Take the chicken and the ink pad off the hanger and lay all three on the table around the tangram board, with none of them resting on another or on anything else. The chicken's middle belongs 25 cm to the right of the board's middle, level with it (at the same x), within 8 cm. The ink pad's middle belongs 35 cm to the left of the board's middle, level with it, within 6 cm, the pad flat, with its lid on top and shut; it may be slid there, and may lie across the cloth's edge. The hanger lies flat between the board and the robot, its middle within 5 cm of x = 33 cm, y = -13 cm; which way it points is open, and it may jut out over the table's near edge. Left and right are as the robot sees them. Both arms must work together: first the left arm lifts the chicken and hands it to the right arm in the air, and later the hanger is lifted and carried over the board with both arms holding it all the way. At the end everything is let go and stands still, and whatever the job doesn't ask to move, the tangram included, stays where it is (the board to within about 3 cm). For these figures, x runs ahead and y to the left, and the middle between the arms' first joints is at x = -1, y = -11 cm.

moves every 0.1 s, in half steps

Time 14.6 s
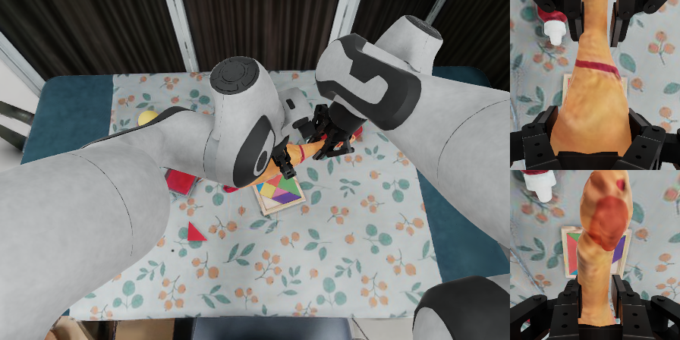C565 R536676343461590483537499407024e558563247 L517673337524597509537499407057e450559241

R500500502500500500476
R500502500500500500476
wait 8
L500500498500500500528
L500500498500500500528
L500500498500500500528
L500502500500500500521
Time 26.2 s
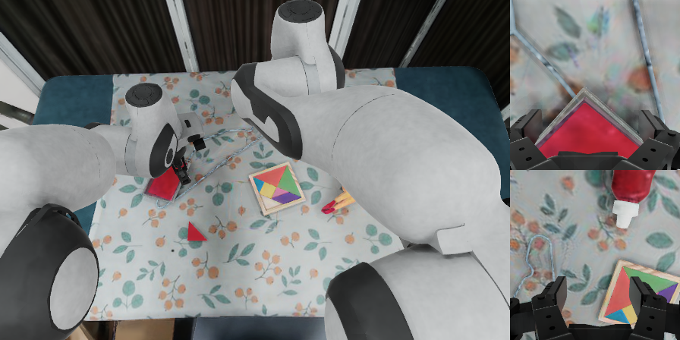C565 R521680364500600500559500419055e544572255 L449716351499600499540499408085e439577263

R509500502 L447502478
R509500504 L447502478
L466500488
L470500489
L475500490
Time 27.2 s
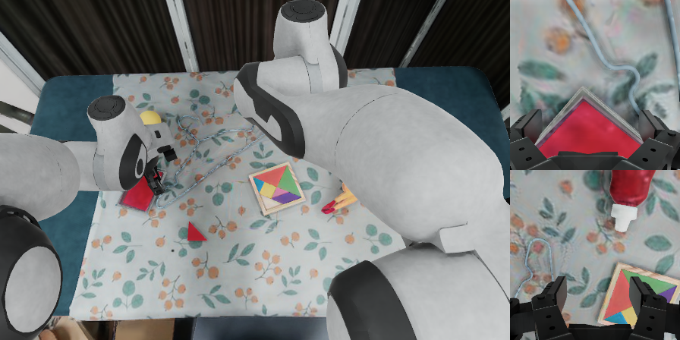C565 R522680364500600500559500419055e544572255 L433716344499600499540499408085e433574260

L482500494
L484500496
L486500495
L486500495
L491502496
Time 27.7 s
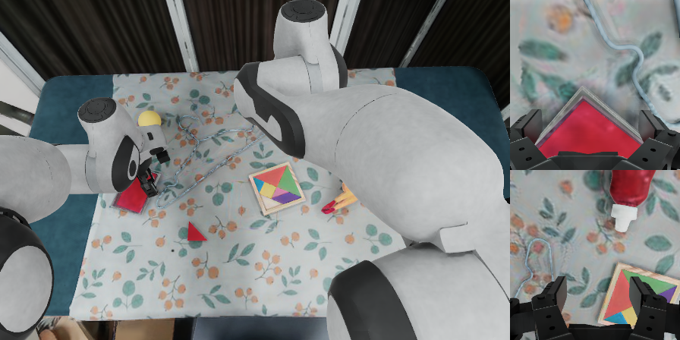C565 R522680364500600500559500419055e544572255 L429716343499600499540499408085e431573259

hold
hold
hold
hold
R484512504500500500495 L516484506
R471524507500500500495 L530466513
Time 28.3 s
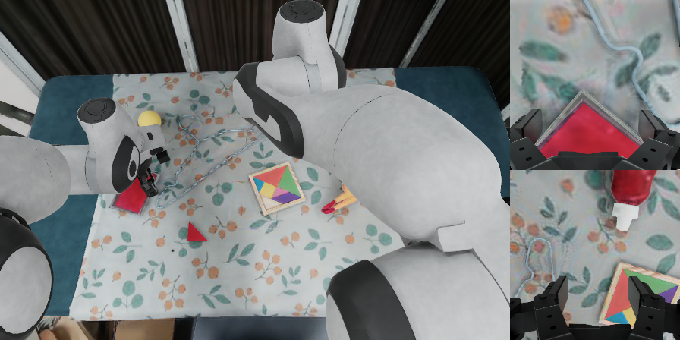C565 R521681364500600500559500419052e544573256 L431714344500600500539500408085e432573259

R461532510500500500491 L541446517500498500500
R463530509500500500494 L537440516
R477516506 L523456509
R473520507500500500494 L520476507500482498482
R467526508500500500494 L522490507500468498482
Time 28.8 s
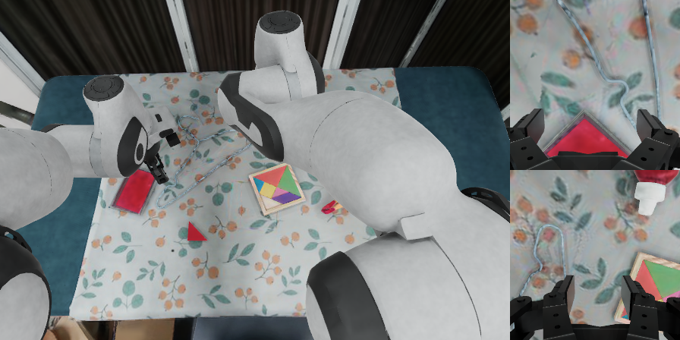C565 R512688366500600500559500419040e541579259 L439703347501600500548500412077e435568255

R457536510500500500490 L528494512500466500469
R460534512500500500494 L530492513499466502478
R477516508 L518498508499480502487
R481512507500500500495 L514500507498484500479
R481514505500500498495 L513498509500478500483
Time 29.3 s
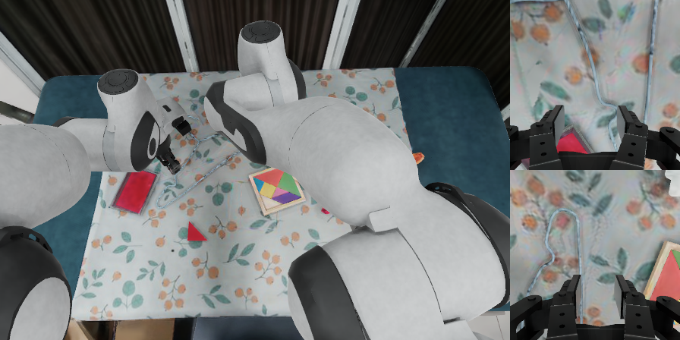C565 R505694368500600500559500419029e537585263 L445702349500600500567500426043e439569255

R475520506 L517496510500480500486
R483516504 L516498506500488500495
R490506502500500500495 L509502504498490500488
R492504502500500500495 L503502505500490500488
R488508501 L508500506500490500491
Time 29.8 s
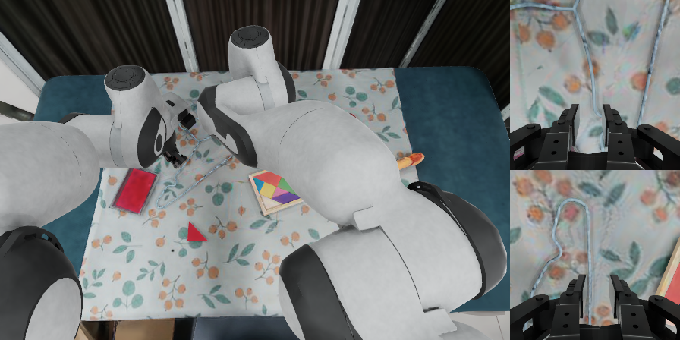C565 R501698369500600500559500419022e535589264 L448701351501600500575499434021e441570256

R486512501 L509498504500492500500
R488508503 L507498502499492502500
R490506502 L507500504499492502500
R494504501 L505500503
hold
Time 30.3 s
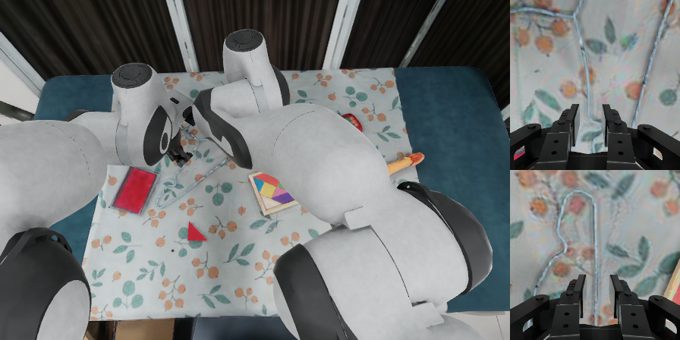C565 R498700370500600500559500419022e534591265 L450701351500600500579500439021e442570256

L496500501
hold
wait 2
R500518500 L499522502
R498536500 L499540502
R499534502 L499536504
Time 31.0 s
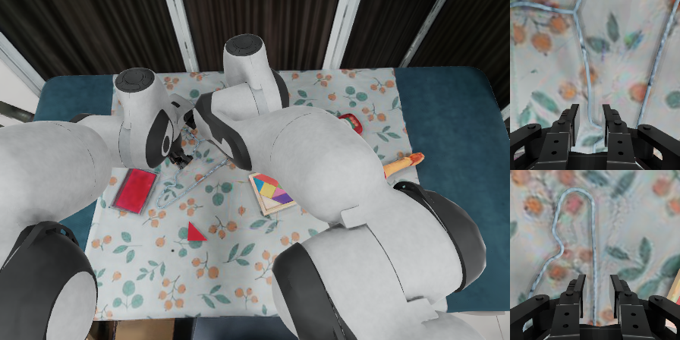C565 R498704369500600499559499419022e534593266 L450706351499600499579500439021e443572258

R497526505 L499526504
R497516503 L499516504
R499522502 L498524500
R499520502 L499518502
R499512502 L500510502
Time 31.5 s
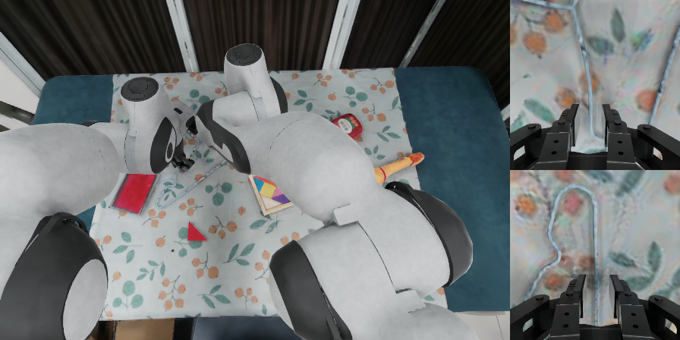C565 R498709370501600500559499419022e533596267 L450711352499600499579500439021e443575261

R498508500 L500508502
R498514500 L500516500
R498514500 L500514502
R499510502 L501508504
R499506502 L500504502
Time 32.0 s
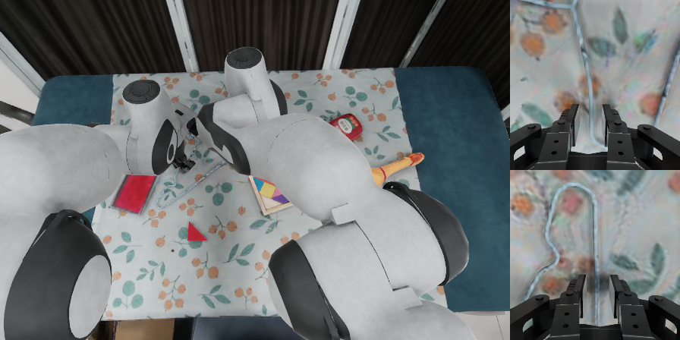C565 R498712370501600500559499419022e533598268 L450713352499600499579500439021e443577262

R499508502 L500506500
R498508500 L500508500
R498506500 L500506502
R498504500 L500506502
R498504500 L500506502
R498504500 L500506502
R498504500 L500506502
R498504500 L500506502
R498504500 L500506502
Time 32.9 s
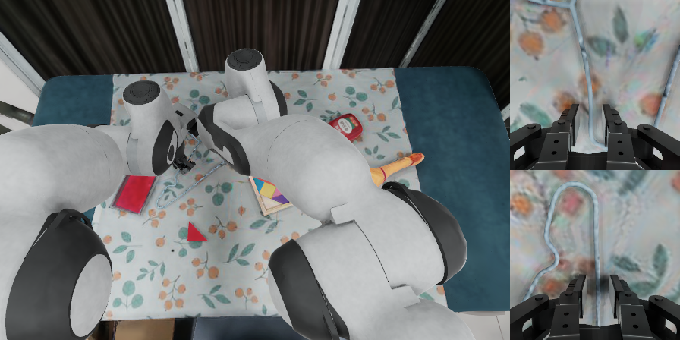C565 R498713370500600500559500419022e533598268 L450714352499600499579500439021e443577262

L500506502
L500506502
L500506502
L500506502
L500506502
L500506502
L500506502
L500506502
R500500500500500500495 L500502502
R500498500500500500495 L500500502
R500498500498500500480 L500500502501498498479
R501498498498500500483 L500500502501498498479
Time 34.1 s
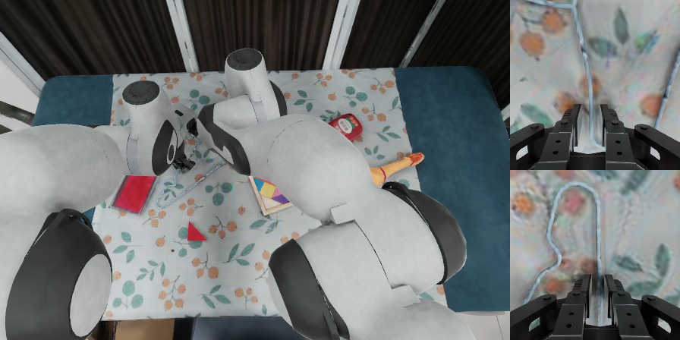C565 R498713370500600500559500419009e533598268 L449714352500600500580500439013e443577262

R501500498498500500487 L502500500500500500482
R501500498500500500495 L503500497500500500491
L503500497
L503500497
L503500497
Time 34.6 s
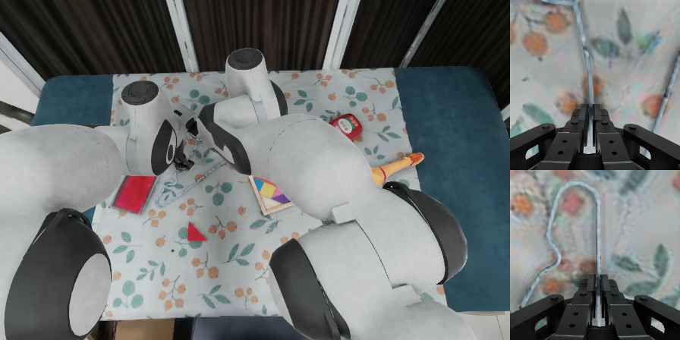C565 R498713370500600500559500419005e533598268 L449714352500600500580500440004e443577262

L503500497
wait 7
R498480500 L502480500
R498460500 L502462500
R500436500 L502438500
R501430498 L503430497
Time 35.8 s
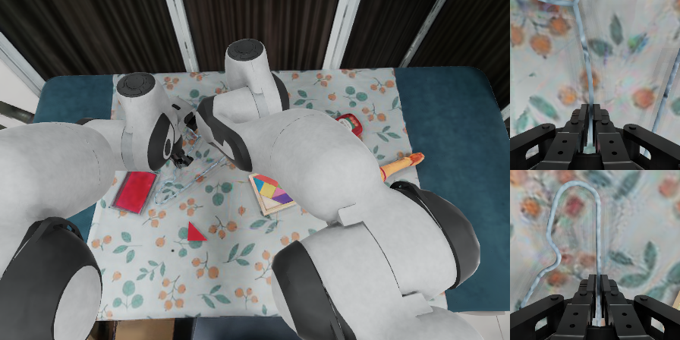C565 R499705370500600500559500419004e534593266 L450706352500600500580500440004e443572258

R508428492 L512430491
R516426488 L518428487
R516432488 L518434487
R510444489 L512446489
R501474496 L503476495
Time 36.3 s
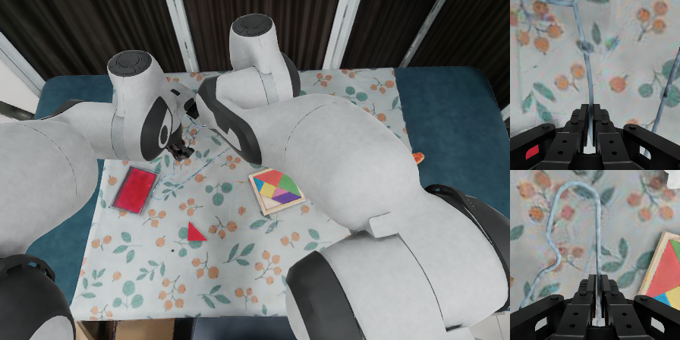C565 R502689367500600499559499419004e537583261 L454690349500600500580500440004e443564250

R498492500 L500494500
R497498503
R497496505 L499500504
R497496505 L499498504
R497498503
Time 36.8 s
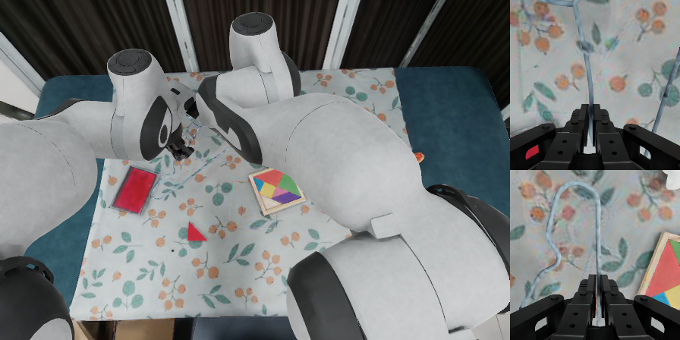C565 R502689367500600500559500419004e537582261 L454690349500600500580500440004e443564249

hold
hold
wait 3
R516498482 L517498486500502500496
R535494465500504500496 L534494471500504500496
R551492448500506500496 L550490459500506500496
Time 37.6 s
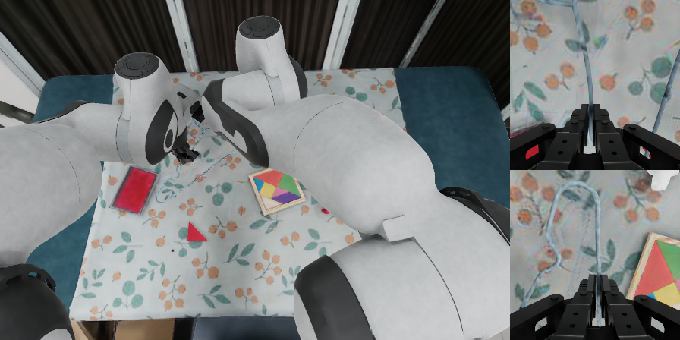C565 R507688363500600499557499418004e539578258 L458690346500600499578500438004e444563248

R553490446 L549488457502506500496
R549492447500504500496 L547492458502506500496
R549494449502506501496 L547494458502506500496
R551492448502506501496 L550492459
R551492446502506501496 L550490459500504498496
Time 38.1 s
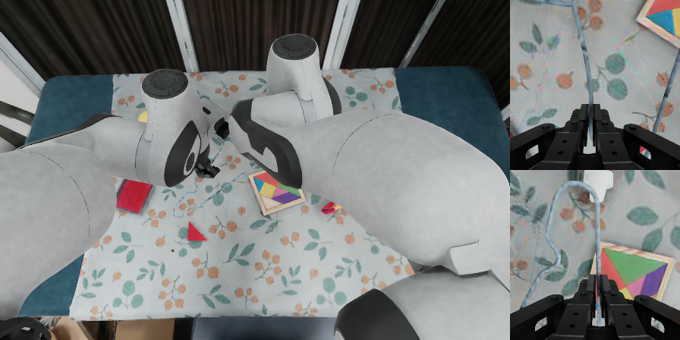C565 R520686350500600499553499415004e545567249 L471688335500600500575500434004e447559241

R531494466 L530494472
R526496465500502500496 L528494472500504500496
R532496455500504500496 L532494463500504500496
R549494439500506500496 L547492449502506500496
R532492461 L531492468
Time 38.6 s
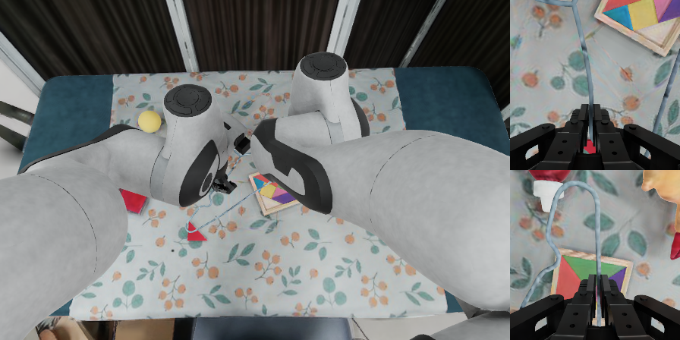C565 R530685339500600499550499413004e549559241 L480686326500600499573500431004e448556235

R519498460500504502496 L519496467502504500496
R518502448500506502496 L517500459500506500496
R529498427500506502496 L529498441500508500496
R521494452 L521494460
R509496454502504500496 L509498463502504500496
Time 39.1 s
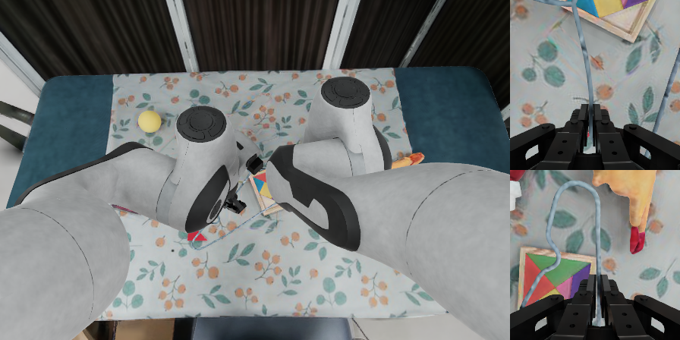C565 R535684327500600499547499412004e552554231 L484686316499600499570500428004e448553229

R505502443502506500496 L506502455501506498496
R510502421502508500496 L509502436501508498496
R509498444 L509498454
R500500451500504500496 L502500458502504500496
R496504441500506500496 L499504453500506500496
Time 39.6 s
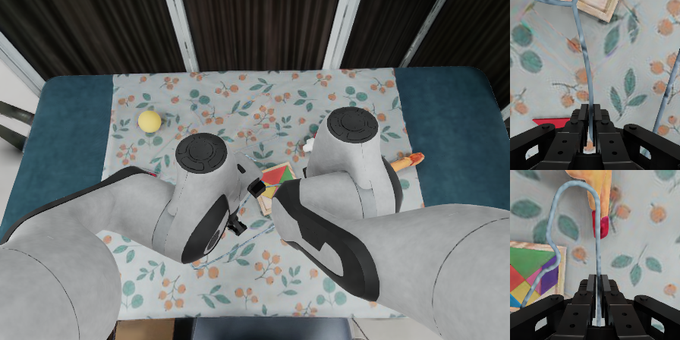C565 R536685312500600499542499409004e555550222 L485687304499600499566500425004e446550222

R495504421500508500496 L496504435500508500496
R497500445 L499498455
R496502451502504500496 L498500459501504498496
R494504444500506500496 L497504453501506498496
R493506421502506500496 L496506435501506498496
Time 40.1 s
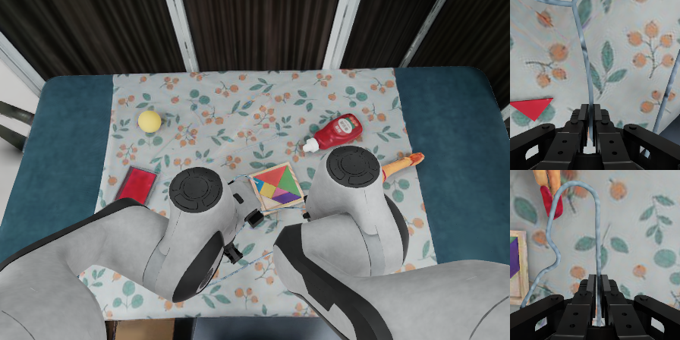C565 R535686296500600499537499407004e557547212 L483688290500600499562500421004e444548214

R497500445 L499500453
R496506451502506501496 L499506461502506500496
R494516444500508502496 L498514457500508500496
R492520426500508502496 L496520441500508500496
R493510448502506501496 L498510457
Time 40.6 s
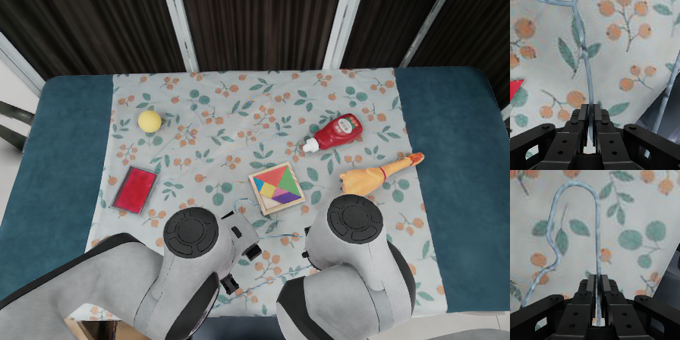C565 R534689281500600500532500405004e559546203 L482691278499600499558500418004e443547208

R495522462 L500524467
R495542464 L500542465501502498496
R495546464 L501546463
R497546480 L501546479
R499542496 L503542497
